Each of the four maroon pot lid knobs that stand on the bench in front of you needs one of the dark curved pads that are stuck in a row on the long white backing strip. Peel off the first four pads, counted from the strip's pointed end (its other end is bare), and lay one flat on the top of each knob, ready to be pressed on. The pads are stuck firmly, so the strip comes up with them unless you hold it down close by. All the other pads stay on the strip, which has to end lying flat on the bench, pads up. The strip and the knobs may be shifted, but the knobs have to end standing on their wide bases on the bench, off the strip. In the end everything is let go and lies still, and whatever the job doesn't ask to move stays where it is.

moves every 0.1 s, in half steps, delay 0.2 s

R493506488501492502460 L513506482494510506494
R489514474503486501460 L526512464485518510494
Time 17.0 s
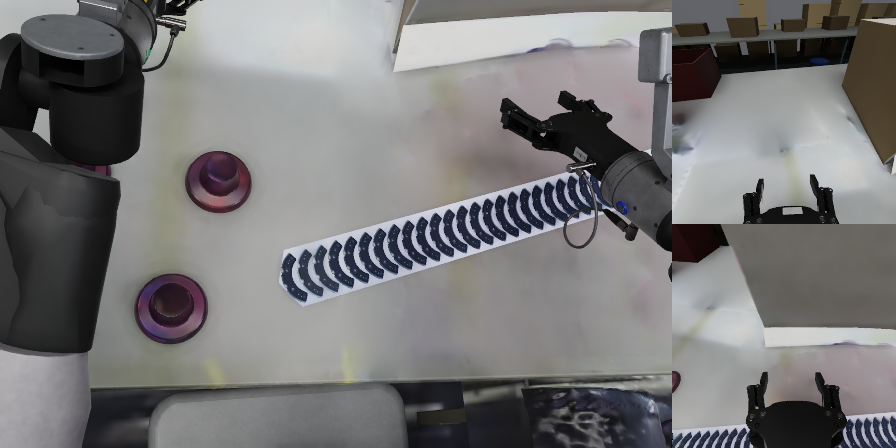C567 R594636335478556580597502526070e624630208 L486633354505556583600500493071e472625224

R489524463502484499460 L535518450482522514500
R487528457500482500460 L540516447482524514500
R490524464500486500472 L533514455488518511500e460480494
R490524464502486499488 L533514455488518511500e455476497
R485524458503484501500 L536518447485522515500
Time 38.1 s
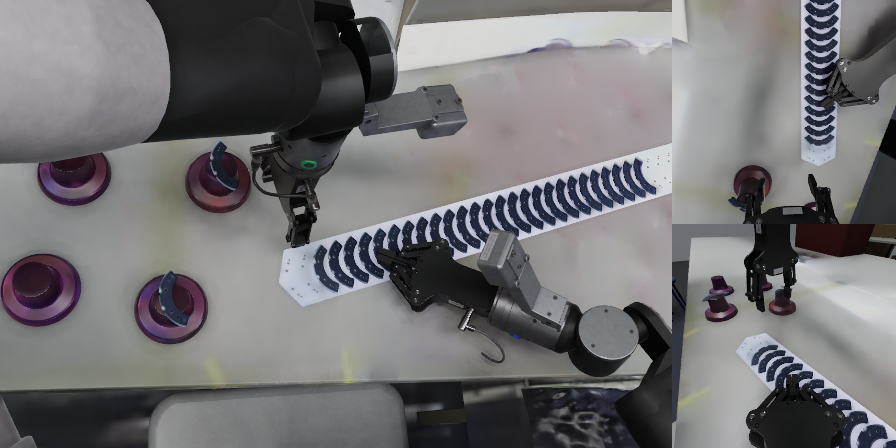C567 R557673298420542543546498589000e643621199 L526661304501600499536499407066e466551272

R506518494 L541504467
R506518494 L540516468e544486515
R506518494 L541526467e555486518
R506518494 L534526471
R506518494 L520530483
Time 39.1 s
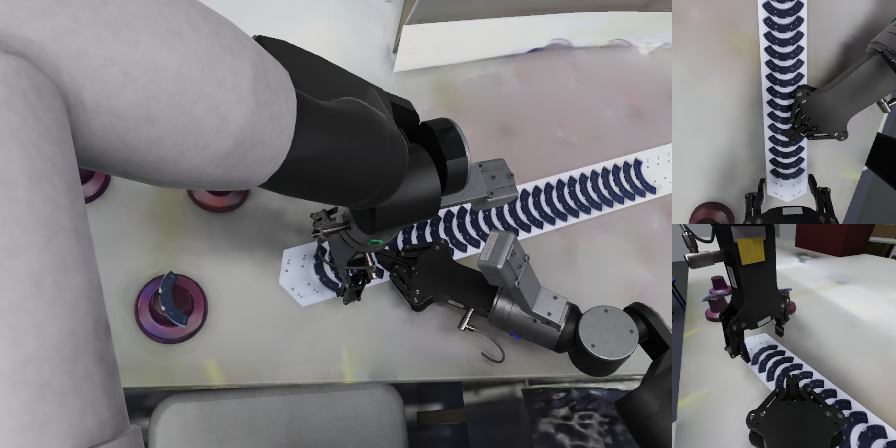C567 R557673298420542543546498589000e643621199 L542671292500600500535500406066e480554277

R506518494 L497516499
R506516494 L497516499
R506516494 L498516501
R506516494 L500514500
R506516494 L499512498
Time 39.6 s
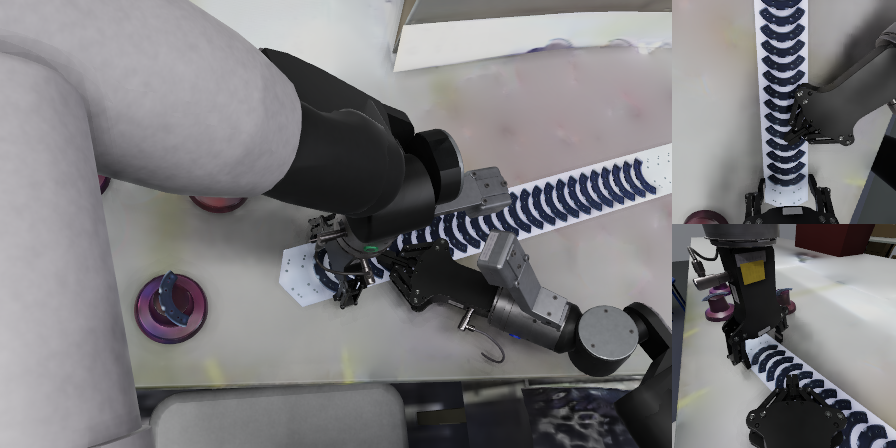C567 R557673298420542543546498589000e643621199 L542674292500600500535500406066e482556278

R506516494 L499506498
R506518494
R506518494
R506516494
R506516494
R506518494
R506518494
R506516494
R506516494 L500502500
R506518494 L502504499
R506518494 L502502499500500500489
R506518494 L500502500500500500489
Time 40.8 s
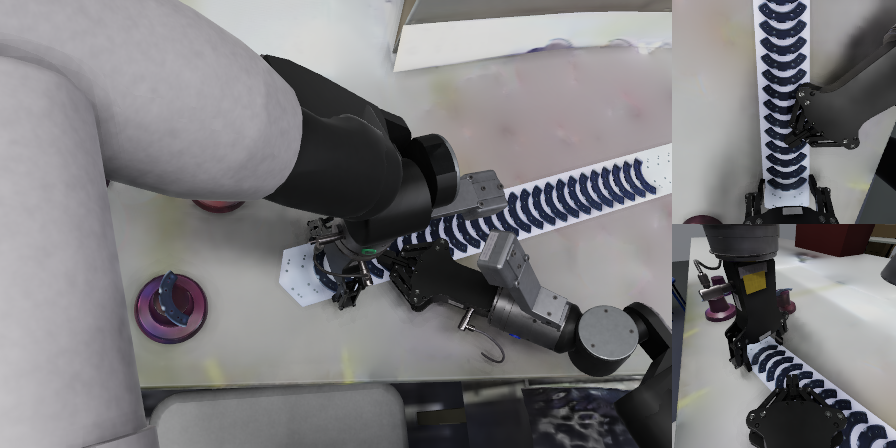C567 R557673298420542543546498589000e643621199 L542676291500600500535500406066e482557278

R506516494 L500502500500500500491
R506518494 L499502498500500500494
R506518494 L499494498500500500494
R506518494 L500486500500500500494
R506516494 L500470500498500501504
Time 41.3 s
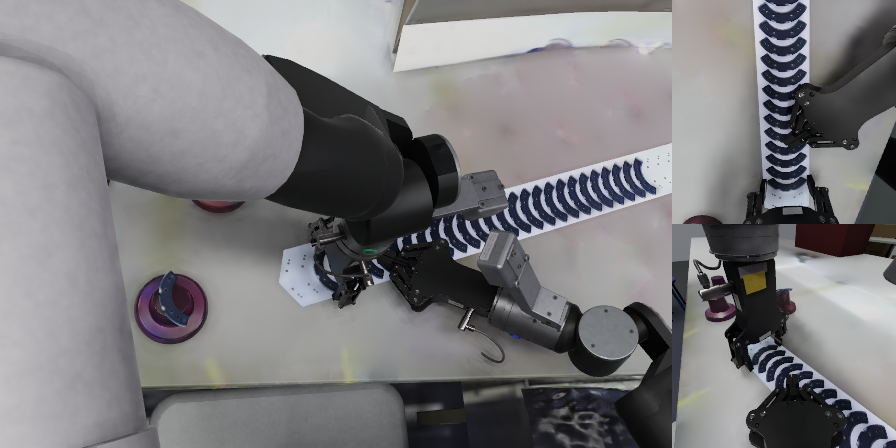C567 R557673298420542543546498589000e643621199 L542675291500600500535500406061e482556278

R506516494 L499460498
R506518494 L492448497e479466491
R506518494 L488438499
R506518494 L493456504
R506516494 L498482505
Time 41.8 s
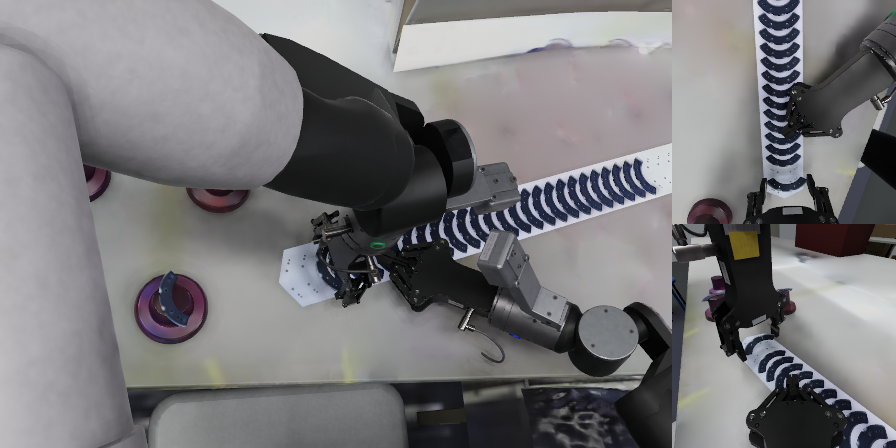C567 R557673298420542543546498589000e643621199 L541667290499600499535499406061e480552277

R506518494 L499496503
R506518494
R506518494
R506518494
R506518494
R506518494
R506518494
R506518494
R506516494 L479486507
R506518494 L456472514
R506518494 L436478525
R506518494 L430490526
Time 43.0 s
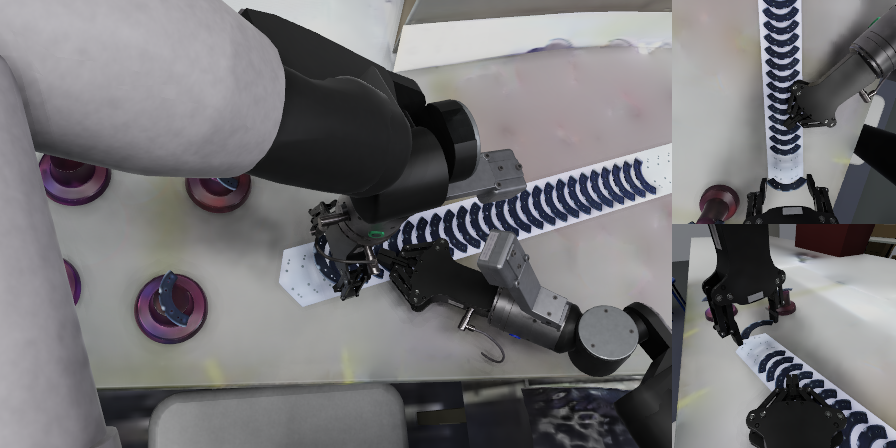C567 R557673298420542543546498589000e643621199 L537660292499600499534499406061e475547275

R506518494 L428498522e458480477
R506518494 L431500523
R506518494 L427500525
R506518494 L429500524
R506518494 L430500526
